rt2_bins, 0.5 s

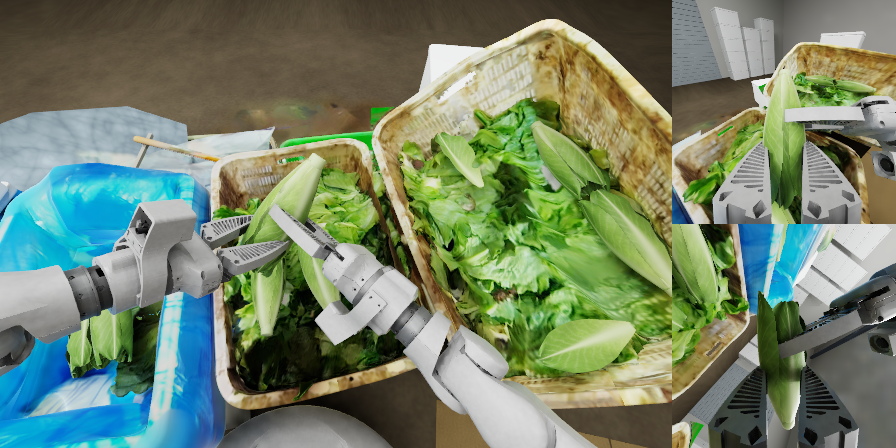R 589 -20 623, 72 69 0, -40 41 82, 61. L 570 17 601, 59 -64 -50, -73 -69 2, 60. Camera 295 -89 1046, 55 -2 -84, -2 -100 1

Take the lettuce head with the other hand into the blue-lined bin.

0 127 127 129 128 127 128 34 128 128 127 128 128 128 135
